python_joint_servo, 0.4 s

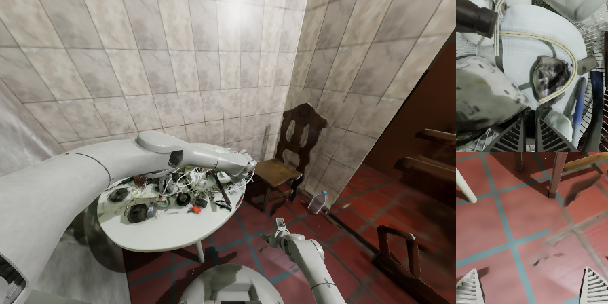R joints -69 -1 1 -102 0 -54 0, 422 -244 -202, 49 -2 -87, -1 -100 2, 119. L joints -31 8 114 -78 -160 -33 56, 650 -25 42, 52 6 -86, 54 -79 28, 12. Base. Camera 47 24 650, 84 0 -54, 1 -100 1
right.servo_j([-1.196, -0.015, 0.011, -1.776, 0.006, -0.940, -0.006])
right.gripper.move(0.119)
left.servo_j([-0.536, 0.144, 1.982, -1.362, -2.792, -0.569, 0.985])
left.gripper.move(0.012)
base.move(0.000, 0.000, 0.000)

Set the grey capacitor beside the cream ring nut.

left.servo_j([-0.561, 0.156, 1.978, -1.432, -2.799, -0.593, 1.020])
left.gripper.move(0.006)
base.move(0.000, 0.000, -0.001)
